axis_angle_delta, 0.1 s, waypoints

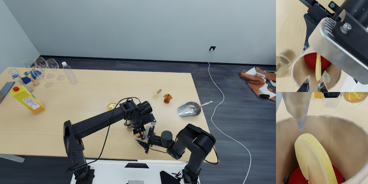R 199 -8 74, 28 94 -19, 96 -29 -1, 59. L 202 -9 168, 3 -17 -98, -94 -35 3, 13. Camera -86 -2 872, 62 1 -78, 3 -100 1

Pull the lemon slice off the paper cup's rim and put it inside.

right position: 0.0 0.0 -0.1; rotation: -0.30 0.89 -0.35 0.5; gripper: 5.5
left position: -0.1 0.5 2.4; rotation: 0.95 -0.13 0.29 1.0; gripper: 1.3
